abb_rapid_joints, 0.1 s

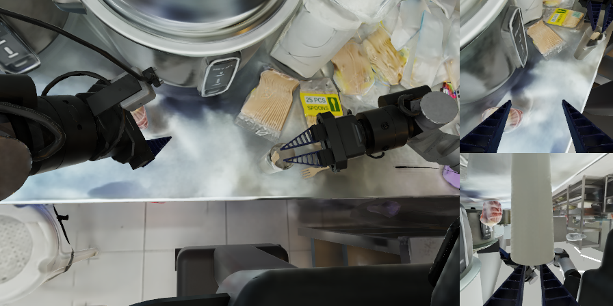R joints -33 -53 43 -96 -138 61 -7, 261 -4 132, -21 94 -26, -98 -22 0, 21. L joints 21 78 32 -129 111 62 130, 309 248 197, 35 -62 -70, -87 -49 -1, 77. Camera 148 201 722, 19 -15 -97, -2 -99 15
T_ROB_R: MoveAbsJ [-32.8,-53.2,43.0,-96.2,-137.7,61.1,-7.3], vmax, fine, tool0;
T_ROB_R: g_MoveTo 21.2;
T_ROB_L: MoveAbsJ [20.7,77.6,32.1,-128.5,110.5,61.6,130.4], vmax, fine, tool0;
T_ROB_L: g_MoveTo 76.8;

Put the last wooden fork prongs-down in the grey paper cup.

T_ROB_R: MoveAbsJ [-32.6,-53.3,43.0,-96.5,-137.7,61.0,-7.3], vmax, fine, tool0;
T_ROB_R: g_MoveTo 21.7;
T_ROB_L: g_MoveTo 78.0;
